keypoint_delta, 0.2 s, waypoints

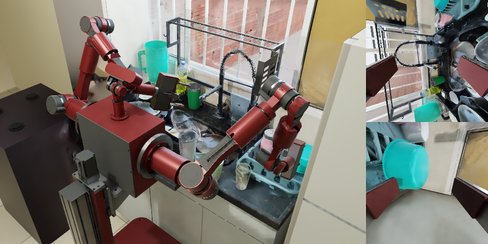R 523 940 1116, 56 38 74, 21 -93 32, 80. L 3 736 1294, 81 38 44, -30 92 -25, 92. Camera 1125, 0 56 83, 100 0 0

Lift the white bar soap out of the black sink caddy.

R500493500501497501499506499 L500499500499502500501503499
